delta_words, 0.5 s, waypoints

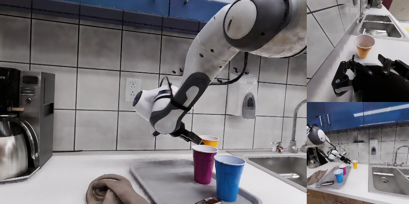R 197 215 905, 74 53 40, 48 0 -88, 87. Camera 316, 0 5 100, 100 -6 0

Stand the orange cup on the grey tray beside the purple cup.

R right 60 down 28 away 33 tipaway 0 close 1
